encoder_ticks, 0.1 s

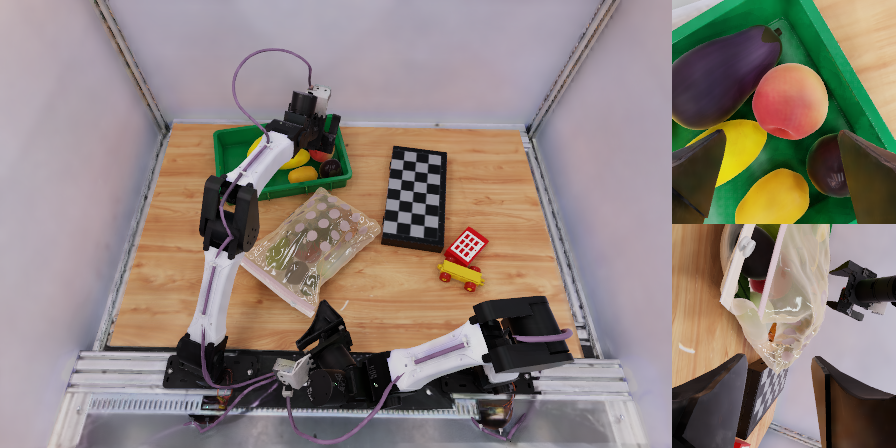R joints 101 96 45 8 59 -51, 100 54 124, 78 52 -34, 28 19 94, 46. L joints -20 139 124 -25 -3 -1, 597 92 114, 74 -22 -63, -30 -95 -2, 84. Camera -173 29 959, 51 0 -86, 1 -100 1
3195,3142,2561,2141,2722,1465,46,1821,3624,3461,1765,2017,2042,84

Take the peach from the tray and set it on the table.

3195,3142,2561,2141,2722,1465,45,1826,3632,3467,1763,2034,2039,85
